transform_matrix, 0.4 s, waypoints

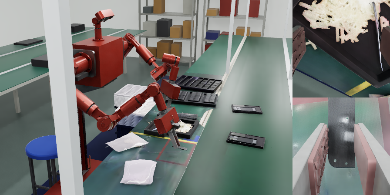R 545 -271 68, 41 -5 -91, -13 -99 0, 19. L 377 71 97, -18 -17 -97, 67 -74 1, 57. Camera 896 -1679 841, -32 88 -34, 94 34 0
right matrix: 0.905 -0.130 0.406 0.545 -0.118 -0.992 -0.054 -0.271 0.410 0.001 -0.912 0.068; gripper: 0.019
left matrix: 0.718 0.671 -0.184 0.377 0.648 -0.741 -0.174 0.071 -0.254 0.005 -0.967 0.097; gripper: 0.057

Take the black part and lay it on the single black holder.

right matrix: 0.805 0.475 0.355 0.423 0.434 -0.880 0.193 -0.032 0.404 -0.002 -0.915 0.067; gripper: 0.000
left matrix: 0.717 0.672 -0.187 0.377 0.649 -0.741 -0.173 0.071 -0.255 0.003 -0.967 0.097; gripper: 0.056
